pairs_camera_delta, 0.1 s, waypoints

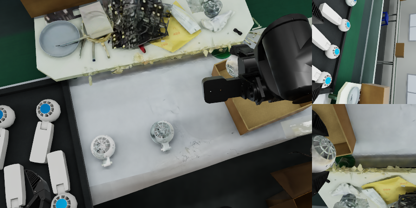R 202 -97 835, -8 -28 96, -16 -94 -29, 60. L -308 151 676, -47 -70 54, 87 -48 14, 94. Camera 889, 0 -31 -95

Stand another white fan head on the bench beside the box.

R: position x=-4 y=-6 z=-18 rotation rx=+0.3 ry=-0.6 rz=-0.2 grip=-12
